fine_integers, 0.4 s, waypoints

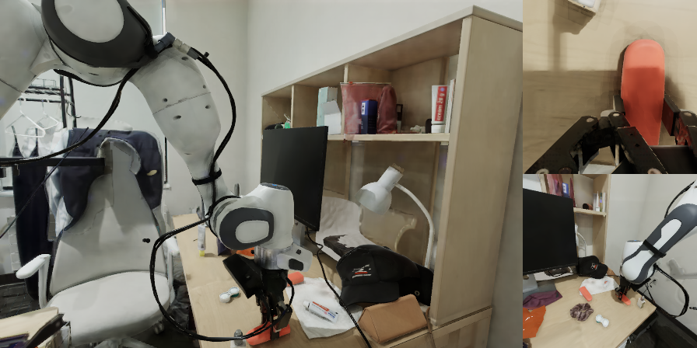R 562 -38 18, -1 0 -100, 10 99 0, 39. Camera 234 -486 461, 54 83 -13, 84 -55 2
56191,-3785,1801,-1568,-31266,14,3909

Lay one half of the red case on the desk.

56071,-3832,1749,-1595,-31295,69,30
